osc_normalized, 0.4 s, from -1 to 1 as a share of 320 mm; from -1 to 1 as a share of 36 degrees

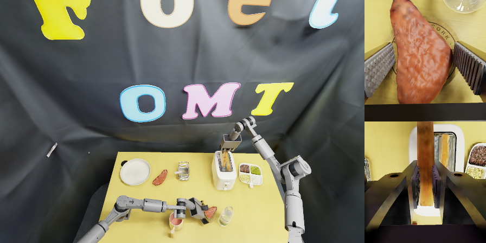R 667 -314 295, 25 -1 -97, 0 -100 1, 11. L 378 -206 24, 9 -53 -84, -98 -18 1, 64. Camera -51 -6 1287, 70 -3 -71, -1 -100 3

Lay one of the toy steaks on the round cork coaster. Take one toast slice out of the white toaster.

[0.000, 0.000, 0.000, 0.000, 0.000, 0.000, 0.89, 0.001, -0.003, -0.007, -0.010, -0.005, -0.005, -0.89]
